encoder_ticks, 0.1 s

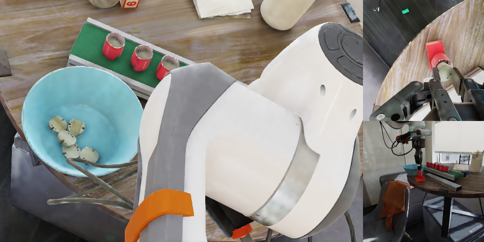R joints -1 0 -27 -110 2 111 34, 499 -260 91, 0 4 -100, 88 48 3, 24. Camera 298 0 711, 40 -34 -85, -14 -94 31
2031,2047,1741,791,2071,3314,2430,24

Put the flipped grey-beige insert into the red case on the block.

2033,2051,1742,785,2072,3324,2448,0
